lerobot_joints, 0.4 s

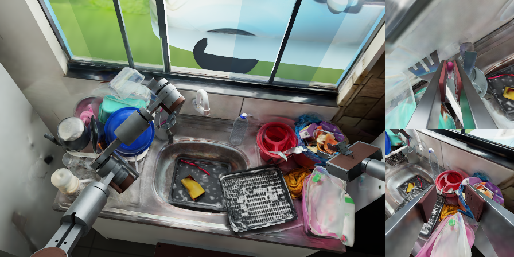R joints -36 24 58 -116 85 68 3, 538 -357 321, 58 49 -65, 64 -77 -1, 41. L joints -148 -93 133 -63 -17 91 -5, 758 261 192, 43 6 -90, -48 -83 -28, 9. Camera -7 43 1299, 50 7 -86, 14 -99 0
{"right_j1.pos": -36.3, "right_j2.pos": 24.3, "right_j3.pos": 57.7, "right_j4.pos": -116.3, "right_j5.pos": 85.5, "right_j6.pos": 67.7, "right_j7.pos": 2.6, "right_grip.pos": 49, "left_j1.pos": -148.1, "left_j2.pos": -92.7, "left_j3.pos": 132.8, "left_j4.pos": -62.8, "left_j5.pos": -17.1, "left_j6.pos": 91.5, "left_j7.pos": -5.3, "left_grip.pos": 11}

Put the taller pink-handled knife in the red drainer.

{"right_j1.pos": -36.3, "right_j2.pos": 24.3, "right_j3.pos": 57.7, "right_j4.pos": -116.3, "right_j5.pos": 85.5, "right_j6.pos": 67.7, "right_j7.pos": 2.6, "right_grip.pos": 50, "left_j1.pos": -151.3, "left_j2.pos": -92.7, "left_j3.pos": 131.8, "left_j4.pos": -74.5, "left_j5.pos": -19.7, "left_j6.pos": 101.2, "left_j7.pos": -5.4, "left_grip.pos": 0}
